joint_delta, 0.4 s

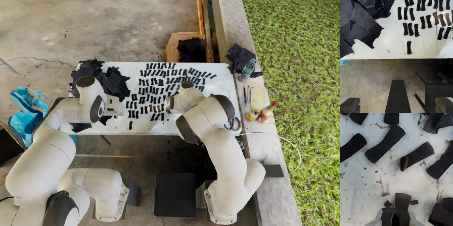R joints 46 38 -23 -121 30 154 40, 524 -112 29, 0 -1 -100, 8 -100 1, 7. L joints 0 -38 -1 -159 1 120 44, 325 305 306, -2 1 -100, 0 -100 -1, 78. Camera -100 -32 1159, 47 2 -89, 2 -100 -1

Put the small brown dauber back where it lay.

R483491518474512521477497
